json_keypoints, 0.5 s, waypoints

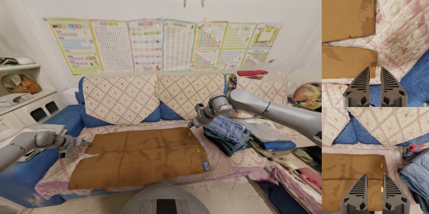R 569 -219 219, 49 6 -87, 13 -99 0, 60. L 553 653 43, 57 7 -82, -12 99 0, 42. Base. Camera 40 24 704, 86 0 -50, 0 -100 0
{"right": {"points": [509.6, -227.3, 323.0, 563.5, -180.0, 218.8, 573.9, -259.0, 218.8]}, "left": {"points": [485.0, 644.8, 140.9, 549.6, 684.1, 42.7, 557.2, 622.2, 42.7]}, "base": [0.0, 0.0, 0.000]}

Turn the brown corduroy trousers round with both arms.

{"right": {"points": [509.6, -227.3, 322.9, 563.4, -179.9, 218.7, 574.0, -259.1, 218.8]}, "left": {"points": [488.4, 646.0, 136.5, 553.1, 684.9, 38.1, 560.1, 622.8, 38.0]}}
